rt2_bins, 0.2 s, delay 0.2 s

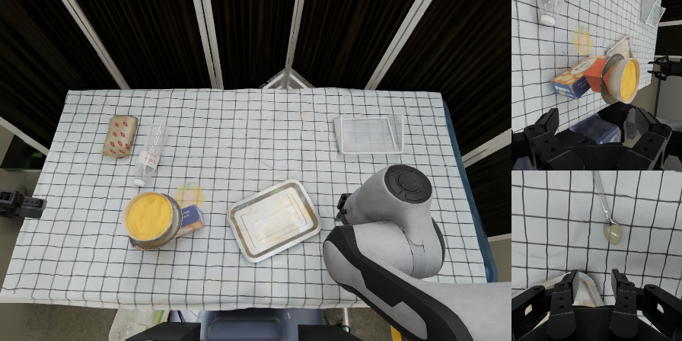R 352 -238 113, -3 1 -100, -100 -8 3, 38. L 348 441 261, 1 -77 -63, 3 -63 77, 85. Camera 219 -12 833, 37 0 -93, 2 -100 1

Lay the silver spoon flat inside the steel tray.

0 127 116 123 128 127 136 142 128 128 128 128 128 128 1
